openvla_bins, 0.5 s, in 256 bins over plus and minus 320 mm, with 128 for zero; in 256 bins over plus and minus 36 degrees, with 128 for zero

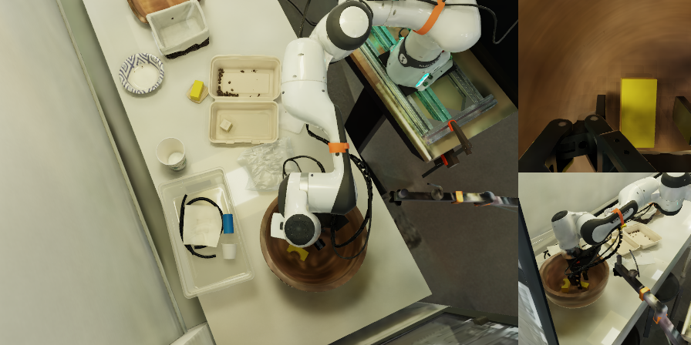R 149 168 1249, 17 12 98, 61 77 -20, 60. Camera 1296, 0 -25 -97

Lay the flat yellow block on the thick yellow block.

128 128 128 128 128 128 173
